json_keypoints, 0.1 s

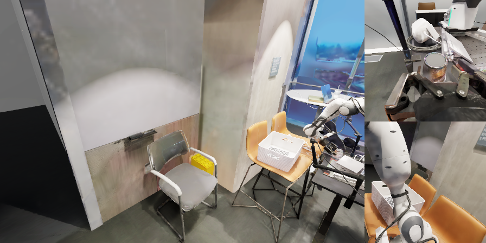R 277 -210 22, -92 13 -38, 14 99 1, 82. Camera 144 1766 990, 69 -58 -42, -64 -76 0
{"arm": {"points": [386.9, -225.9, 67.4, 269.8, -260.9, 21.8, 283.8, -159.5, 22.9]}}

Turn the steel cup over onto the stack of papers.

{"arm": {"points": [387.1, -228.2, 70.5, 270.8, -266.5, 25.7, 282.2, -165.0, 25.7]}}
